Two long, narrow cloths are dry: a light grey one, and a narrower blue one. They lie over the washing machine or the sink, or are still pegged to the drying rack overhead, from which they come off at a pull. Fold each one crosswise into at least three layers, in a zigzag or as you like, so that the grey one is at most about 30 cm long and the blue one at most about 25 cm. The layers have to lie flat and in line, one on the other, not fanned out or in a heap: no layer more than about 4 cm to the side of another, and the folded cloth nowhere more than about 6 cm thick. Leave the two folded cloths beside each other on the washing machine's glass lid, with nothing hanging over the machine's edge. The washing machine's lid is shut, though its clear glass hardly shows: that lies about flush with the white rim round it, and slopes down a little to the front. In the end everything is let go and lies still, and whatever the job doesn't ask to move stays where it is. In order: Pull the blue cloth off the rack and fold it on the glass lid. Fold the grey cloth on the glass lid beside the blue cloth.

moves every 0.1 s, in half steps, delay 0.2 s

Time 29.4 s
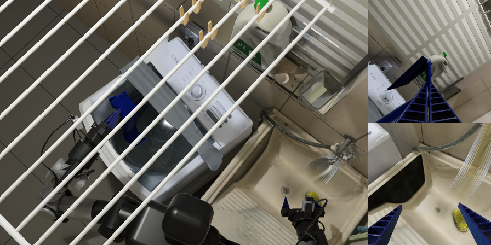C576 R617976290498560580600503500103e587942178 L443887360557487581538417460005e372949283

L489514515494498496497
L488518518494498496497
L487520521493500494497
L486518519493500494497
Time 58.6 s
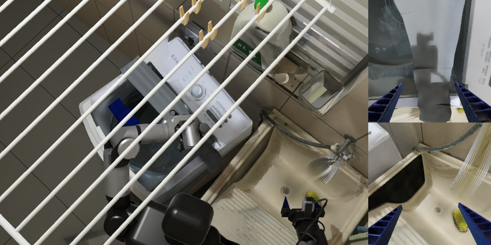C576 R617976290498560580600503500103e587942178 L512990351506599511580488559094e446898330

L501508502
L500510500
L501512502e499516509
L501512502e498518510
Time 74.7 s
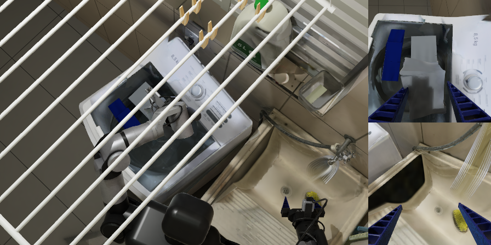C576 R617976290498560580600503500103e587942178 L477952381471584546572488569067e439883319

L486526513
L486524513501500502490
L484526513
L485526511
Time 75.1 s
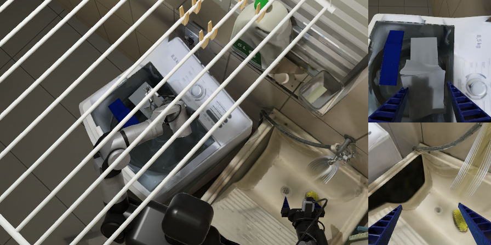C576 R617976290498560580600503500103e587942178 L474957384470583546571488569067e439884320

L487522510501500502490
L488518512499500498490
L484516513496500495490e476518515
L479516517494500496490e474520515
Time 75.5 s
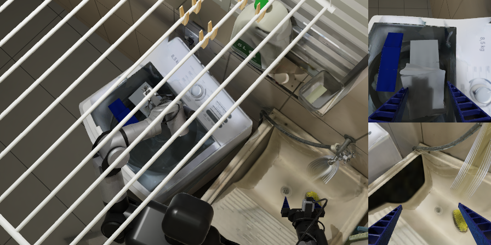C576 R617976290498560580600503500103e587942178 L472961386470583547572487568067e437886322

L481516517493500494490
L484514518495500493490
L484514518495500493490
L484516518493500494490
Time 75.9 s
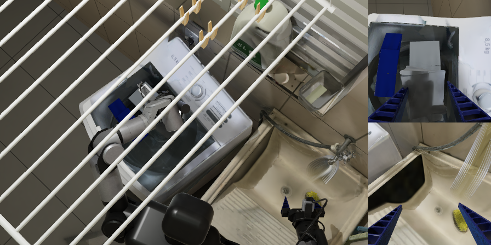C576 R617976290498560580600503500103e587942178 L468964390473586544572488569067e433889324

L482516519493500494490
L481516517493500494490
L481516517493500494490
L484516518493500494490
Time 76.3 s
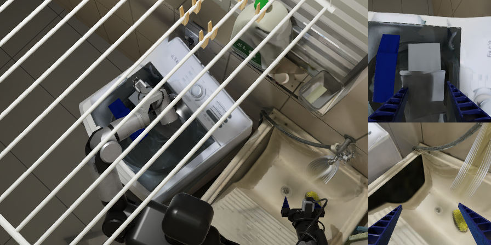C576 R617976290498560580600503500103e587942178 L464966393477589540572488569067e430892326

L485516515493500494490
L485518515492500492490
L485520515492500490490
L485520515492500490490
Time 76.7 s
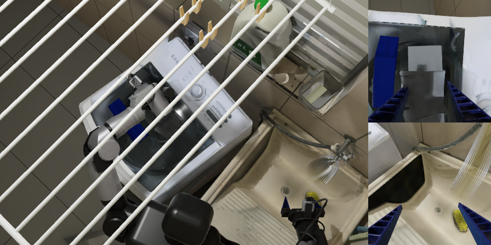C576 R617976290498560580600503500103e587942178 L461969397481591536572488568067e428895327

L485520517492500490490
L485520517492500492490
L488514512493500494490
L489516511495500493490
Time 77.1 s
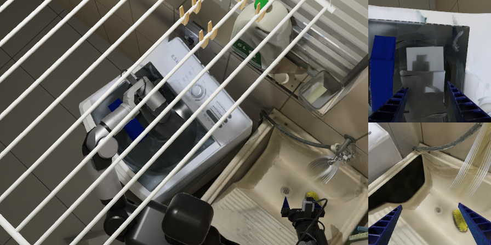C576 R617976290498560580600503500103e587942178 L458973400487594530572488569067e426898329

L490520513495500493490
L486524513493500494490
L487524514493500494490
L488522514493500494490
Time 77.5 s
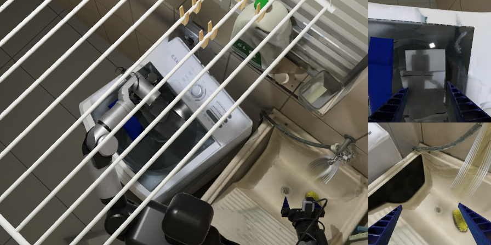C576 R617976290498560580600503500103e587942178 L456977402491596526572488569067e426901331

L493514509496500495490
L494514507497500497490
L493518505497500497490
L493520505497500497490
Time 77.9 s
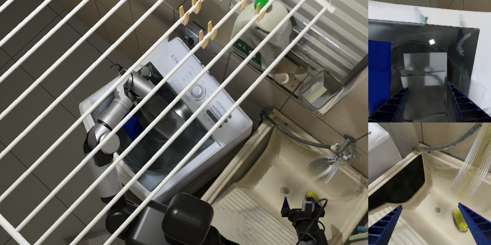C576 R617976290498560580600503500103e587942178 L454980404495597523572488568067e426905333

L494518507497500497490
L496516506497500497490
L495514504
L495514504497500497490
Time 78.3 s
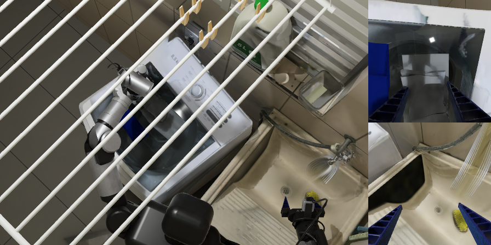C576 R617976290498560580600503500103e587942178 L453984405496598521572488569067e427908334

L497510503
L496510502
L498510501
L500512500497500499490
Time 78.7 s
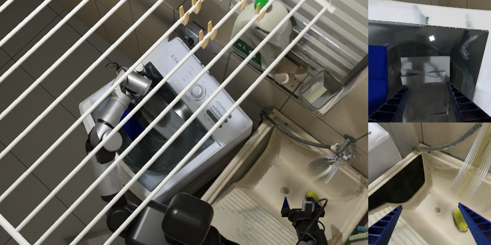C576 R617976290498560580600503500103e587942178 L452986406498598520572488569067e427910335

L500512500
L500512500497500497490
L500512500
L500512500
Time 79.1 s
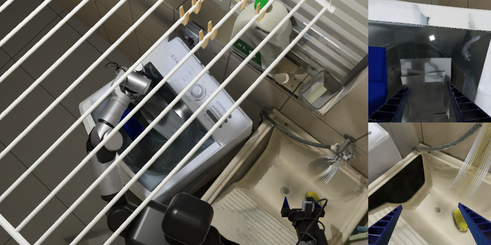C576 R617976290498560580600503500103e587942178 L451988407499598519572488569067e428911335

L500512500
L500512500497500497490
L500512500
L499512498
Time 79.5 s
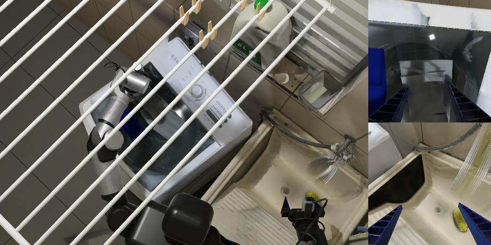C576 R617976290498560580600503500103e587942178 L451989407500598518571488569067e428912336

L501512497
L501508497
L501506497
L501506497
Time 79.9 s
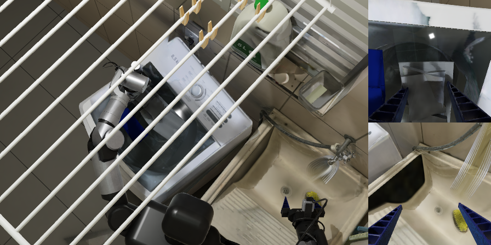C576 R617976290498560580600503500103e587942178 L451991407500598517571488569067e428913336

L501506497
L501504497
L501504497
L502502499
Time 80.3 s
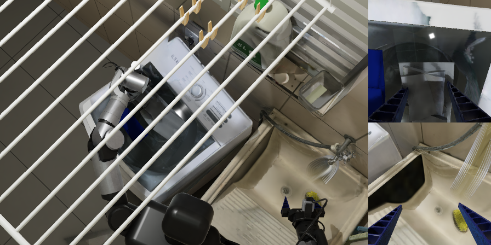C576 R617976290498560580600503500103e587942178 L451991407500599517571488569067e428914336

hold
hold
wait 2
L502500499499500498527
L500500500499500498527
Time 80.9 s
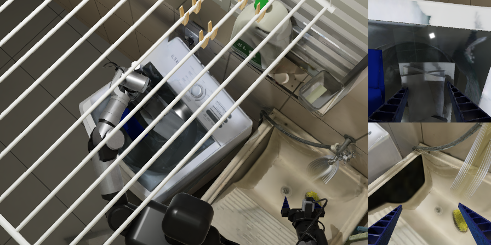C576 R617976290498560580600503500103e587942178 L451991407500599517571488569067e429914336

L498500501500500500522
L496498502501500502505
hold
hold
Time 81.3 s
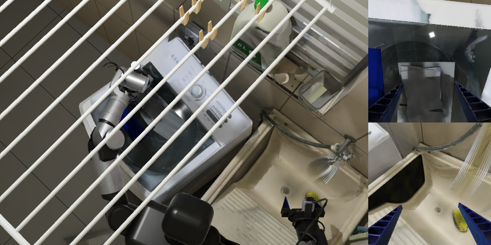C576 R617976290498560580600503500103e587942178 L451992407501599516571488569093e429914336

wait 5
L501488497
L503476497
L503470497
L501470497
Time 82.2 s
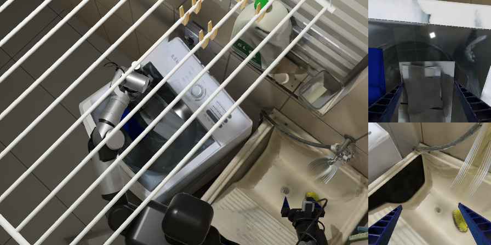C576 R617976290498560580600503500103e587942178 L451989406500599516572489569093e429913336

L498470496
L499470498
L499470498
L501478497
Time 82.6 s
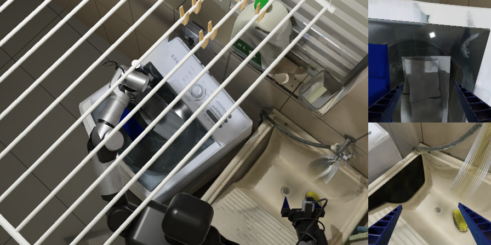C576 R617976290498560580600503500103e587942178 L452983406500599516572489569093e428910335

L501478497502500499507
L500474496499500498507
L501470497
L502468499
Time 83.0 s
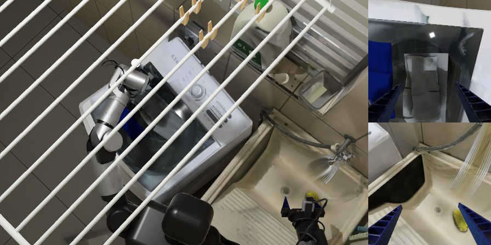C576 R617976290498560580600503500103e587942178 L452979405500599516572489569099e428908334

L504468498
L504470498
L503470497
L504478498
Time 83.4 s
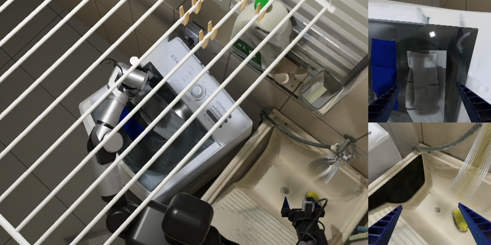C576 R617976290498560580600503500103e587942178 L452973404501599516571489569100e429906334

L502476499
L501474497
L504468498
L503470497
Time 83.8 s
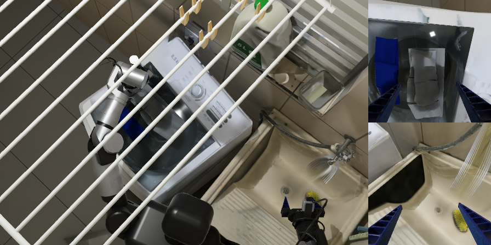C576 R617976290498560580600503500103e587942178 L452968403501599516571488569100e430905333

L504468498
L503470497
L504470498
L502478499
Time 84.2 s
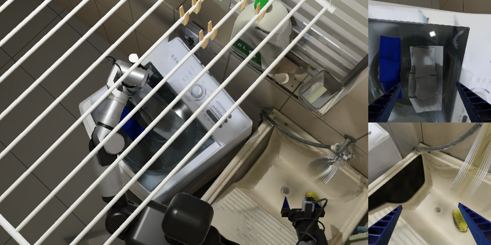C576 R617976290498560580600503500103e587942178 L453962402501599516572489569100e432903333

L503488501
L500496500
hold
hold
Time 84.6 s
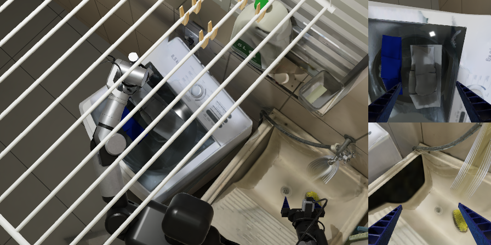C576 R617976290498560580600503500103e587942178 L453959402501599516571488569100e433902332

hold
hold
hold
hold
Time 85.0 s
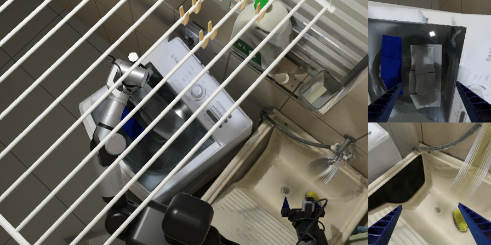C576 R617976290498560580600503500103e587942178 L453959402501599516571488569100e433902332

hold
hold
hold
hold
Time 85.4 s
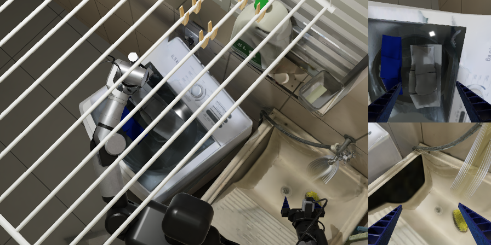C576 R617976290498560580600503500103e587942178 L453959402501599516571488569100e432902332

hold
hold
hold
hold
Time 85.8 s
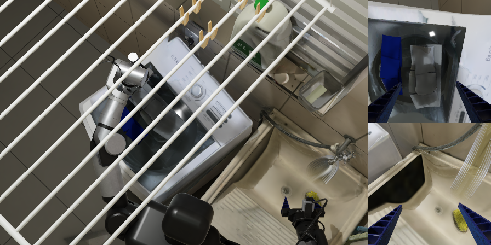C576 R617976290498560580600503500103e587942178 L453959402501599516571488569100e432902332

hold
hold
hold
hold
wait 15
done
